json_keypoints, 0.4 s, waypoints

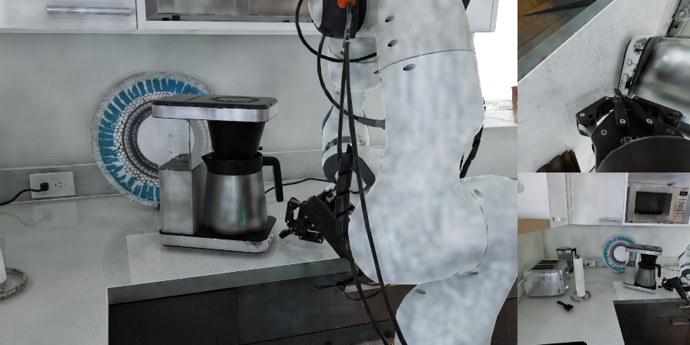R 505 -319 21, 79 12 -61, 54 35 77, 0. Camera -197 557 464, 65 -72 -25, -74 -67 0
{"arm": {"points": [410.4, -333.8, 93.7, 499.4, -322.6, 13.3, 510.1, -315.7, 28.6]}}

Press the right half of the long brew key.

{"arm": {"points": [420.0, -327.9, 95.3, 509.2, -316.2, 15.2, 519.8, -309.2, 30.7]}}
